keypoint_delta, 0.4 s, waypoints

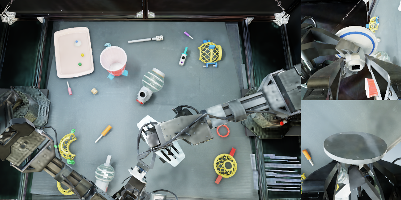R 26 754 65, 0 100 -1, 65 0 -76, 42. L 24 759 64, 60 0 80, 1 100 0, 31. Camera 934, 1 96 27, 100 -1 0

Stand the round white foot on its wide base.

R500450500502500496496501503 L500500500500469500500531500
